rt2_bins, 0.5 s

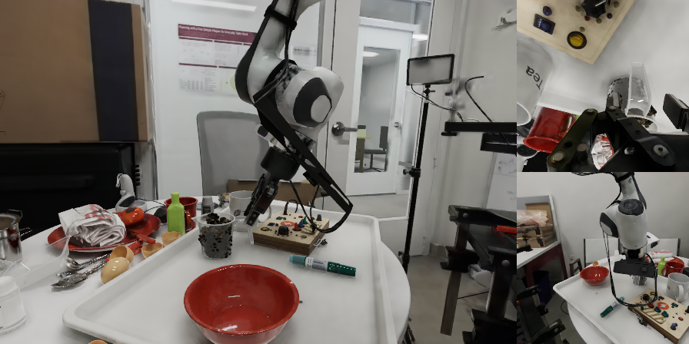R 604 -61 93, 43 20 -88, -44 90 -1, 51. Camera 344 485 306, 39 -90 -18, -92 -40 2

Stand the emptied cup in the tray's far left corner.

0 128 128 128 128 128 128 97
